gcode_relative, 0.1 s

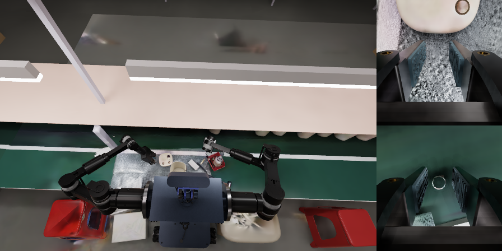R 513 -184 11, 29 -8 -95, -26 -96 0, 31. L 341 262 45, 5 -25 -97, -98 -20 0, 29. Camera -90 9 1422, 48 0 -88, 3 -100 2

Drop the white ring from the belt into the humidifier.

T1 G91 G1 X-0.5 Y0.0 Z-0.7 A0.2 B0.6 C-0.1 S32.8
T2 G91 G1 X0.0 Y0.0 Z0.0 A0.0 B0.0 C0.0 S29.9
